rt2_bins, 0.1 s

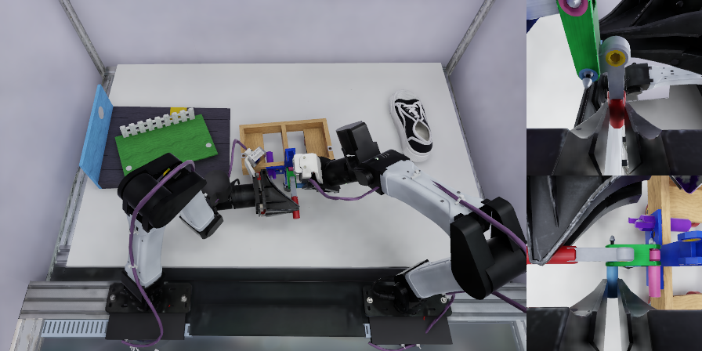R 257 -71 116, 10 79 -60, 96 7 25, 11. L 202 -38 111, 13 -99 -1, -19 -4 98, 16. Camera -181 12 955, 48 2 -88, 1 -100 -2

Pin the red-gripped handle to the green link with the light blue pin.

0 128 128 128 128 128 128 174 128 128 130 126 126 128 255
